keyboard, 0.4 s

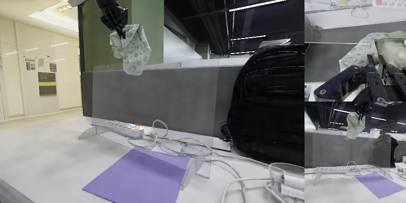R -116 -185 617, 37 79 50, -80 -1 60, 13. Camera 303, 0 12 99, 100 -1 0

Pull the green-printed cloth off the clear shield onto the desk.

> a13 r21 s16 x13
